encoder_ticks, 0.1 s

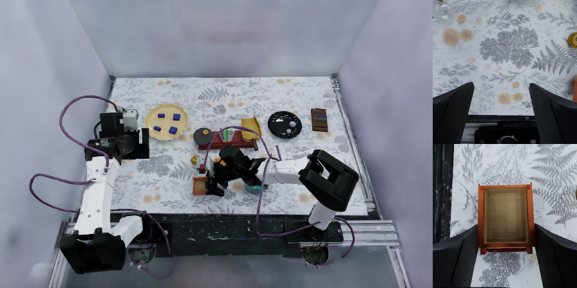R joints 56 98 46 13 -29 -18, 170 75 59, -2 82 -57, 100 -1 -4, 64. L joints 4 60 60 -55 3 4, 244 317 192, 57 -1 -82, -1 -100 0, 70. Camera -174 26 968, 50 1 -87, -1 -100 -2
2688,3163,2568,2192,1721,1840,64,2098,2735,2726,1427,2085,2095,70

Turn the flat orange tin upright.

2693,3170,2570,2211,1750,1840,23,2098,2735,2726,1427,2085,2095,70
